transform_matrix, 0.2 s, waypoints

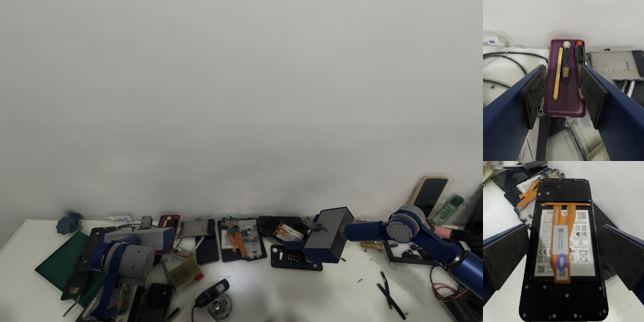R 506 -162 102, 39 58 -72, 83 -56 0, 70. L 521 268 98, 65 4 -76, 6 -100 0, 34. Base. Camera 116 1 748, 75 0 -66, 0 -100 0
right matrix: 0.400 0.829 0.392 0.506 0.596 -0.560 0.576 -0.162 0.696 0.003 -0.718 0.102; gripper: 0.070
left matrix: 0.761 0.056 0.647 0.521 0.042 -0.998 0.036 0.268 0.648 0.000 -0.762 0.098; gripper: 0.034
base: 0.000 0.000 0.000

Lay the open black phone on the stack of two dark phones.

right matrix: 0.375 0.854 0.360 0.516 0.616 -0.520 0.592 -0.162 0.693 -0.001 -0.721 0.094; gripper: 0.058
left matrix: 0.754 0.053 0.655 0.521 0.044 -0.999 0.031 0.268 0.656 0.005 -0.755 0.098
